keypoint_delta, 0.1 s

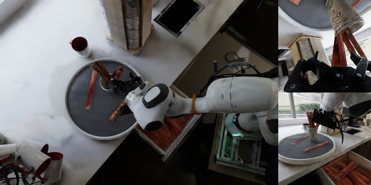R -83 936 317, -40 51 76, -91 -35 -24, 85. Camera 1131, 0 97 24, 100 0 0

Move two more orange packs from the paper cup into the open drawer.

R488506503457486490531511507
